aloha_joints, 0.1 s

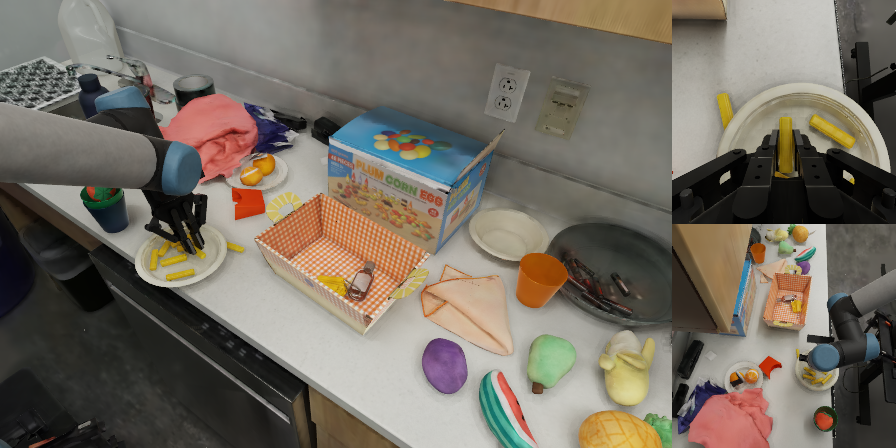R joints -164 -75 114 -122 -109 111, 451 186 49, -2 -34 -94, -100 7 0, 12. Camera 105 -404 672, 60 43 -68, 58 -82 0
[-2.864, -1.314, 1.992, -2.127, -1.896, 1.934, 0.14]

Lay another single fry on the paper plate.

[-2.866, -1.287, 2.007, -2.167, -1.896, 1.933, 0.00]
